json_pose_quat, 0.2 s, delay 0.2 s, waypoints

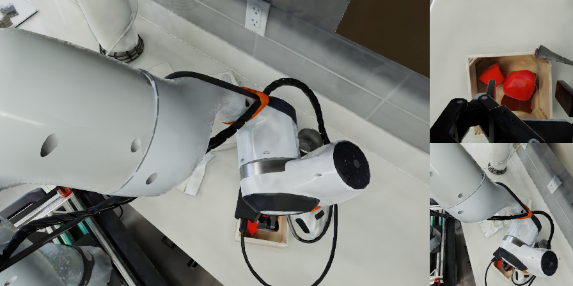R 437 -183 134, -12 21 -97, 81 59 2, 67. Camera 242 -236 820, 29 33 -90, 75 -66 0
{"arm": {"position": [0.437, -0.183, 0.134], "rotation": [0.101, -0.450, -0.885, -0.065], "gripper": 0.067}}

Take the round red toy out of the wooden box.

{"arm": {"position": [0.449, -0.187, 0.115], "rotation": [0.096, -0.455, -0.884, -0.052], "gripper": 0.066}}
